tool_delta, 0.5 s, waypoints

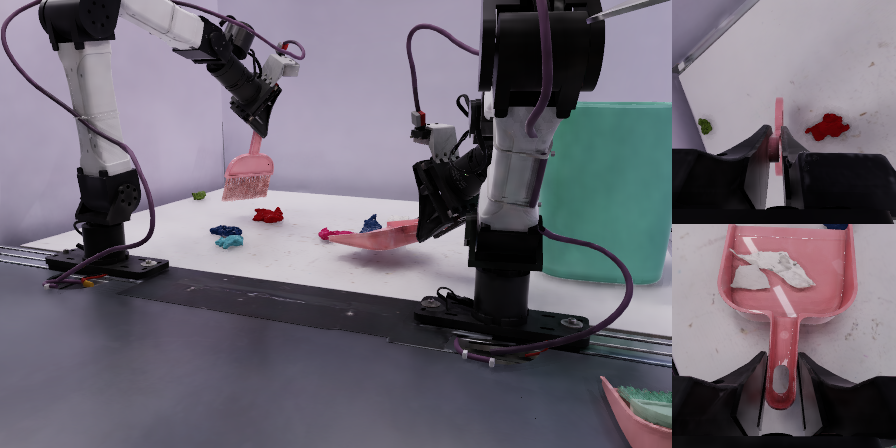R 145 210 865, -54 58 61, 74 -2 67, 25. L -156 82 1246, 46 57 68, 59 37 -72, 8. Camera 280, 0 23 97, 100 0 0

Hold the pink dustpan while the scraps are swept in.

R495499502501498503475 L501502503499500501492
